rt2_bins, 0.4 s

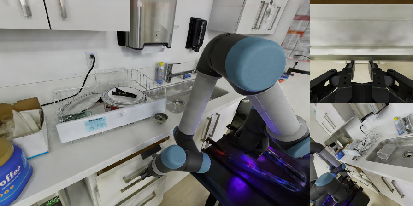R 226 475 -120, 47 0 -88, 0 -100 0, 27. Camera -134 773 538, 67 -56 -49, -61 -79 8

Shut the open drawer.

0 141 128 127 128 128 128 173
